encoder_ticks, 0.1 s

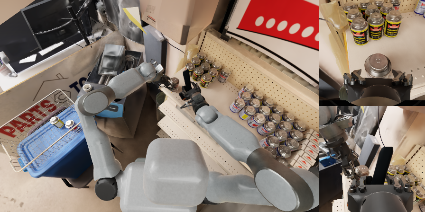R joints -62 -70 41 128 137 0 12, 541 -138 176, 87 21 -46, 40 -83 39, 53. L joints 115 75 -74 -73 -112 28 26, 634 -68 49, 32 -58 -75, -87 -49 1, 88. Camera -13 -2 945, 47 2 -89, 5 -100 0
1344,1250,2519,3507,3606,2051,2187,53,3353,2906,1205,1218,769,2371,2346,88

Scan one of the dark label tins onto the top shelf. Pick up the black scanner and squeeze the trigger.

1344,1250,2519,3507,3606,2051,2187,13,3352,2909,1203,1221,768,2374,2347,89
